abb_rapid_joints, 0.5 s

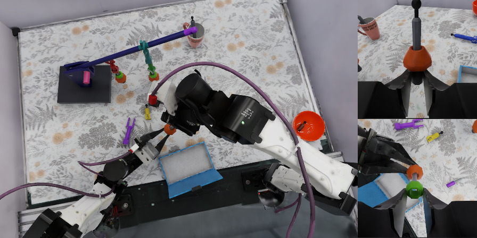R joints 47 90 95 -57 -16 -7, 228 -1 253, 22 61 -76, 88 -47 -12, 24. L joints -44 78 8 72 17 7, 220 32 140, 49 -87 4, -86 -49 -14, 18. Camera 116 9 883, 18 -3 -98, -18 -98 0
T_ROB_R: MoveAbsJ [46.7,89.5,94.9,-57.3,-15.5,-6.9], vmax, fine, tool0;
T_ROB_R: g_MoveTo 24.2;
T_ROB_L: MoveAbsJ [-44.0,78.0,8.5,71.6,17.1,6.5], vmax, fine, tool0;
T_ROB_L: g_MoveTo 17.6;

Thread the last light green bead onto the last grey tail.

T_ROB_R: MoveAbsJ [47.2,89.4,92.0,-56.5,-15.3,-6.5], vmax, fine, tool0;
T_ROB_R: g_MoveTo 0.0;
T_ROB_L: g_MoveTo 0.0;
